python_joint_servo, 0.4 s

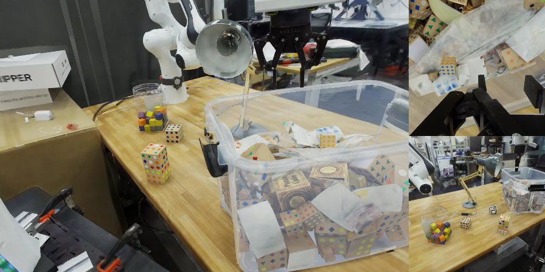R joints -15 14 -17 -109 1 124 -51, 521 -328 324, -1 -6 -100, -31 95 -5, 50. Camera -10 -472 490, 72 51 -48, 54 -84 -7
arm.servo_j([-0.266, 0.238, -0.296, -1.903, 0.016, 2.158, -0.897])
arm.gripper.move(0.050)

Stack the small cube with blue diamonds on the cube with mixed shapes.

arm.servo_j([-0.321, 0.452, -0.296, -1.650, 0.056, 2.085, -0.956])
arm.gripper.move(0.051)
